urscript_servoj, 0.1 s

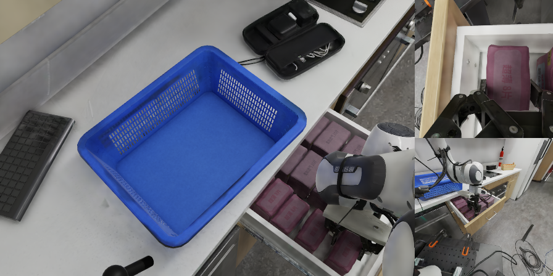R joints -11 23 -1 -134 0 132 24, 380 -81 -89, -43 9 -90, 55 82 -18, 57. Camera 146 204 851, 49 5 -87, 3 -100 -4
servoj([-0.1949, 0.4018, -0.0119, -2.3315, 0.0038, 2.2964, 0.4108])
rq_move(75)

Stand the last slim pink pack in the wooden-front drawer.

servoj([-0.1795, 0.4385, 0.0113, -2.2872, 0.0337, 2.2921, 0.4264])
rq_move(199)
